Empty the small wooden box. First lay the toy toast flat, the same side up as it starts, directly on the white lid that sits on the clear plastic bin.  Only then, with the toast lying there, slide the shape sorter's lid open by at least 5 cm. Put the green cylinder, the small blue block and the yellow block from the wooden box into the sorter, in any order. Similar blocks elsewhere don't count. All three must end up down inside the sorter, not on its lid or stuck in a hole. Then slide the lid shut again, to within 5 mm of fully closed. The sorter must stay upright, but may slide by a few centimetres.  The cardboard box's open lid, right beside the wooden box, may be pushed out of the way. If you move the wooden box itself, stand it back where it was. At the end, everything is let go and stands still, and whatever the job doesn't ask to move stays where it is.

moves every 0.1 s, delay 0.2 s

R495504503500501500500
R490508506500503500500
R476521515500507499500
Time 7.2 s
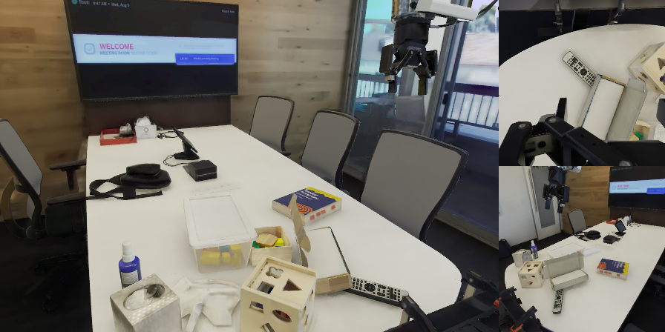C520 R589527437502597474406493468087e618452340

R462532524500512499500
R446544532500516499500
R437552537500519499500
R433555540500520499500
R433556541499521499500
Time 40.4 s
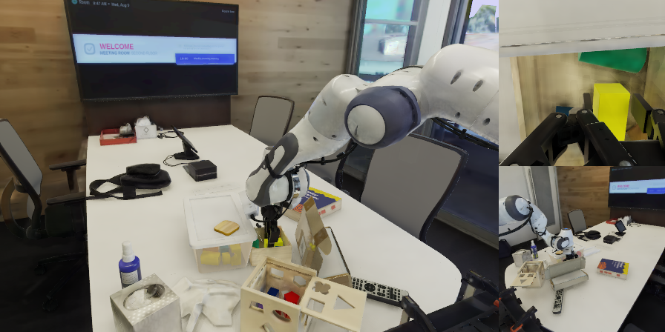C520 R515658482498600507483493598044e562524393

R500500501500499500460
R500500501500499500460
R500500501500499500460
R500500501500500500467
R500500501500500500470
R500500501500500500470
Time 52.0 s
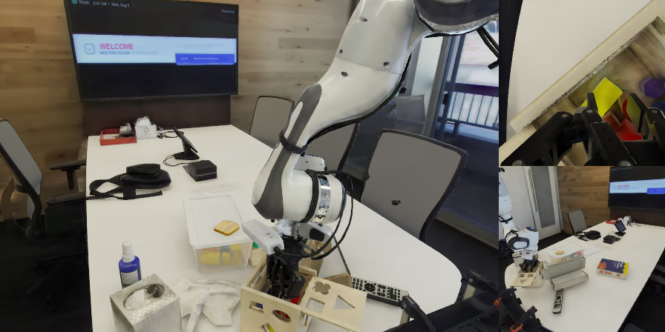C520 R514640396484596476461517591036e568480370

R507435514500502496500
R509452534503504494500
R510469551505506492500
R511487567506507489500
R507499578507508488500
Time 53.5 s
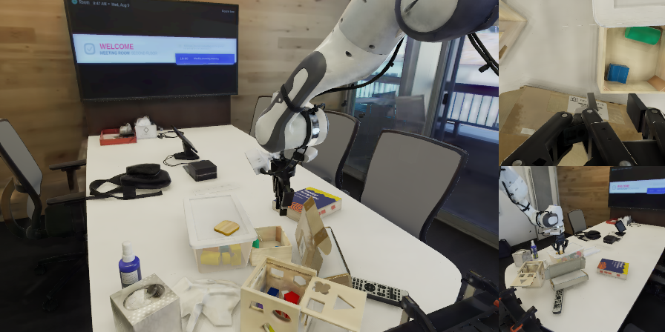C520 R521616462501600502483499599036e568484375

R500574532501502494500
R498576523500501495500
R496570516
R495563514
R495555511
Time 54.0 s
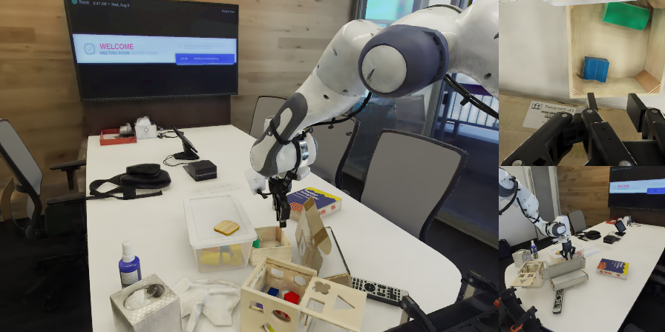C520 R524636474508600504485498599036e562502384

R495550510
R496542507
R496537506
R496530505
R495524504
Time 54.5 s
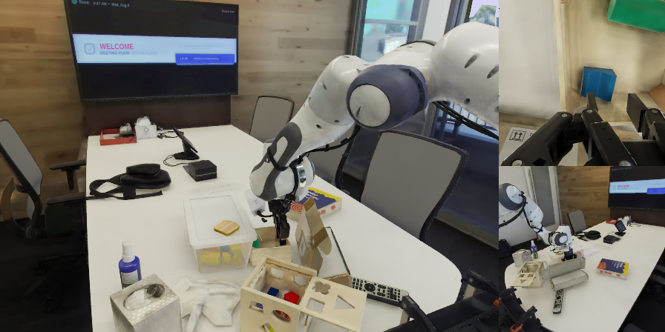C520 R525652476510599504484498599036e560514389

R495519503
R495516503
R496514501
R497513499
R498512499
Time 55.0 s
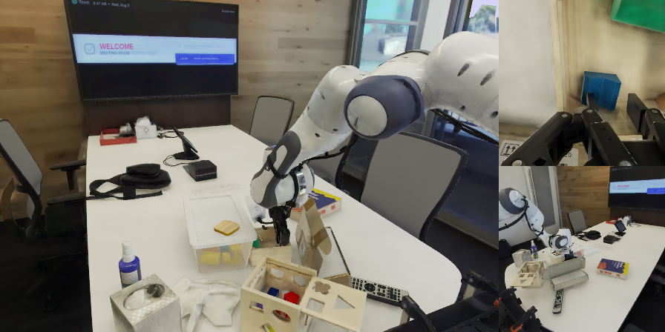C520 R525656476510599504484498599036e559518389

R498512499
R498511500
R498511500
R498511499
R498511499
R499510500
R499508501
R499506502
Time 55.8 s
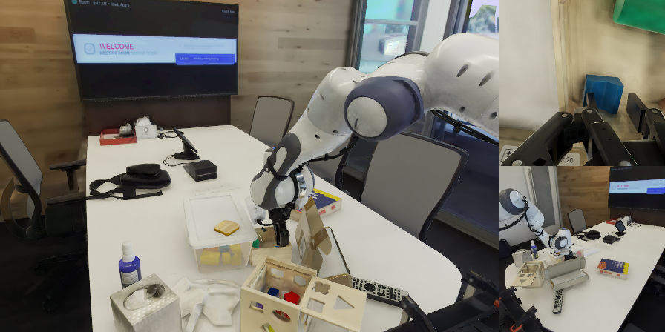C520 R525658475509600504485497599036e559519390

R499506502
R499506501
R499506501
R497506503
R496506505
R494506505
R494506505
R494506503
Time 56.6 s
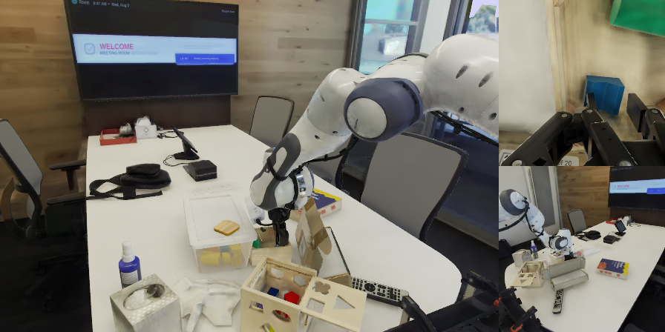C520 R524658476508600504486497599036e560519390

R494506502
R494506502
R494506501
R494507500
R495507500
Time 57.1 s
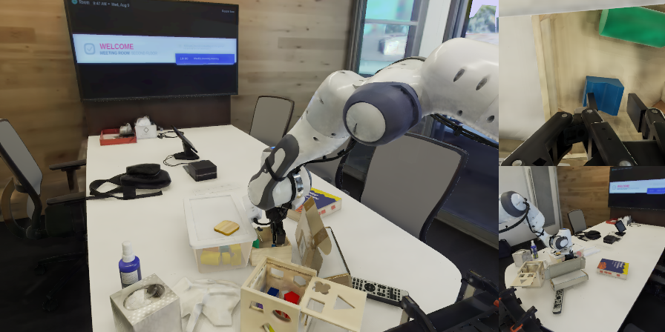C520 R522658478507600506486495599036e559521390

R495507500
R495507500
R495507500498500498500
R495507500498500498500
R499503498498500497500
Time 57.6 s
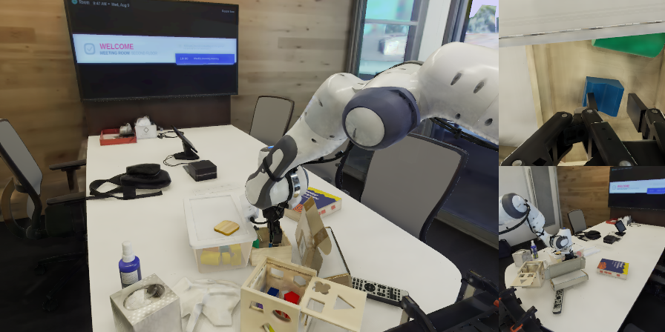C520 R519658479507600506486495599036e559523390

R501499497498499497500
R504495496498500497500
R505492495498500497500
R504490493494504496515
R502488491490507495515
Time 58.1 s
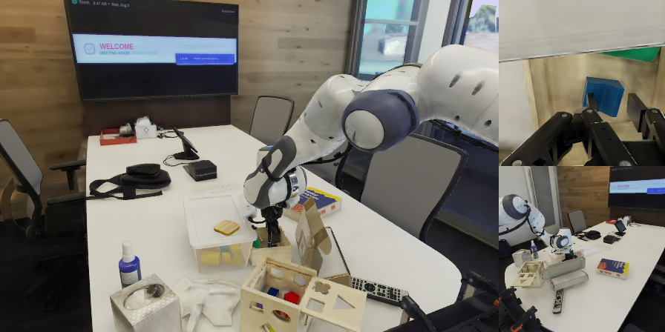C520 R518658480507600506487495599036e559524391

R500488490489509494513
R498488494489509494500
R499493497492506495500
R500497499495503496500
R501500499497501497500
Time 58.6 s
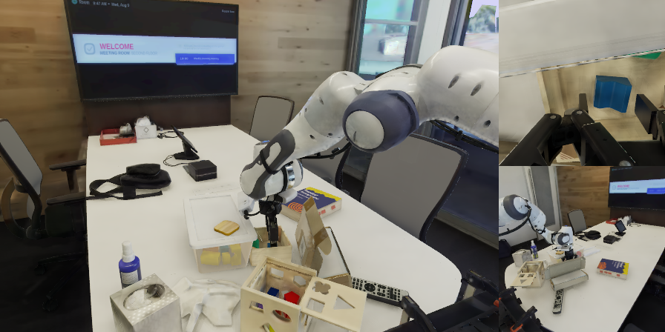C520 R518655477510599495496505600052e560524392

R502500498498500497500
R501498498498500497500
R501496498498500498500
R501496499
R503497500
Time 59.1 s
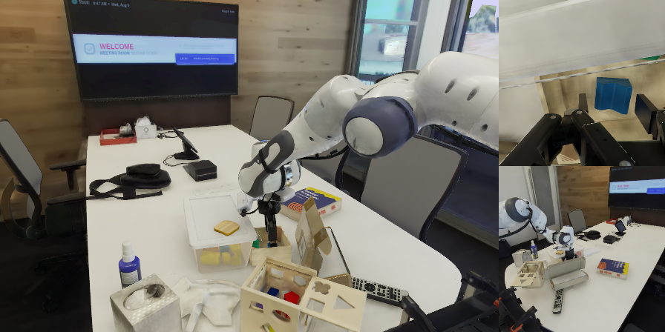C520 R518655477511599493498508600052e561527393

R503498501
R503499500
hold
hold
hold
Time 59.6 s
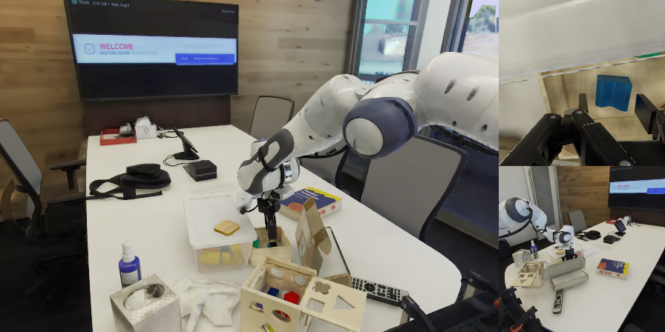C520 R518654477512599492498509600052e561527393

R500503502504501503500
R499505505507502508500
R499509505507502508500
R500511499505502507500
R499509495502501505500
R496507495501500505500
R496507497501500505500
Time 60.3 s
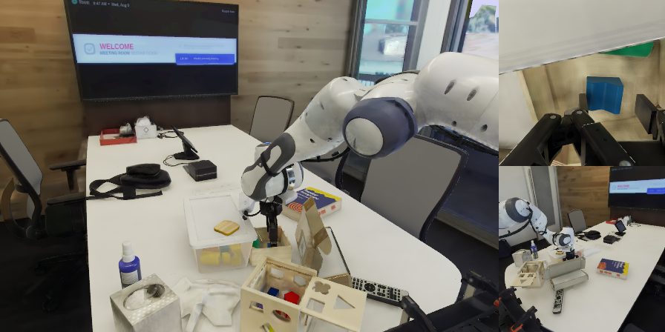C520 R519657479509600497499503600052e561527393

R495508498501500504500
R496508498501500504500
R496506498501500504500
R496504498501500504500
R495502499501500505500
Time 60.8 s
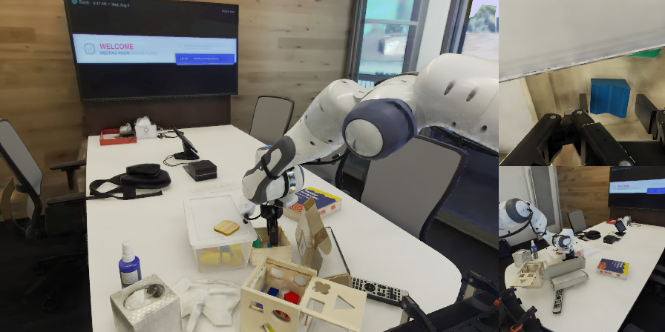C520 R519660478509600497499503600052e561528393

R495502499501500505500
R495501499501500505500
R495502498501500504500
R497501498500500503500
R499500498
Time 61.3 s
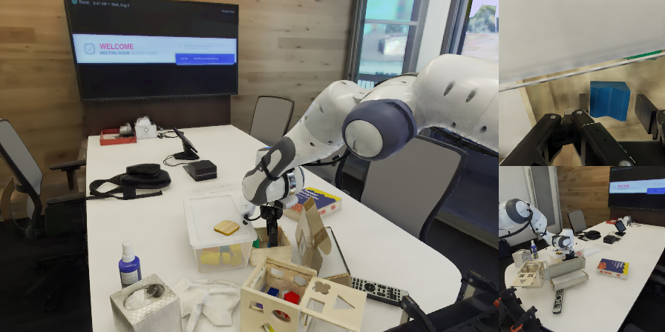C520 R518660478507600498500502600052e561528393

R500498499
R501497499
R500497499
R500497498
R500497498
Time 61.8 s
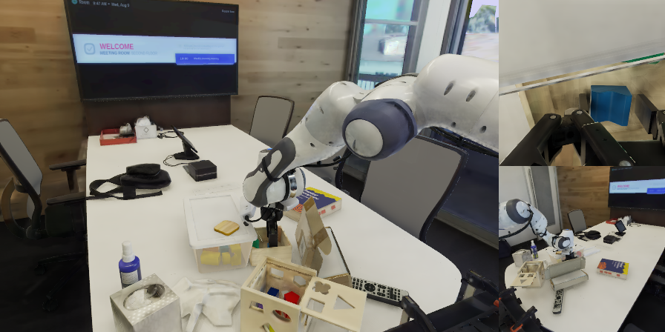C520 R518661478505600498500502600052e561528393

R500497499
R501498499
hold
hold
hold
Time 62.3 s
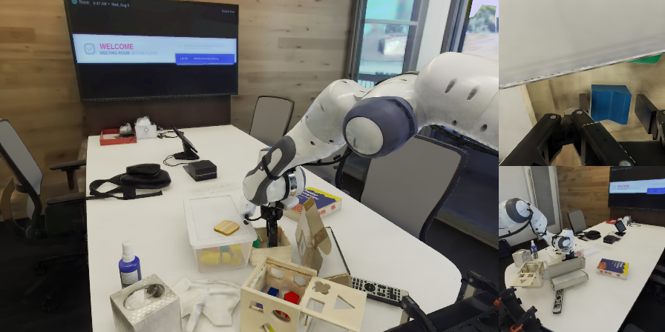C520 R518660478505600498500502600052e561527393

hold
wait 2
R500500500500499500460
R500500500500499500460
R500500500500500500460
R500500500500500500460
